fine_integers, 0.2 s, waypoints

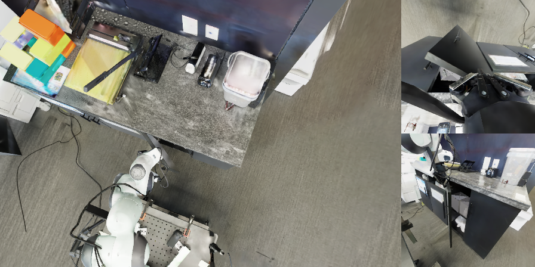R 613 238 331, 32 14 -93, -20 98 8, 0. Camera 574 -81 1833, 16 7 -98, 40 -92 0
61297,23803,33053,-2567,27810,1625,34

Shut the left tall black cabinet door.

64161,22240,31488,-1296,26734,2241,0
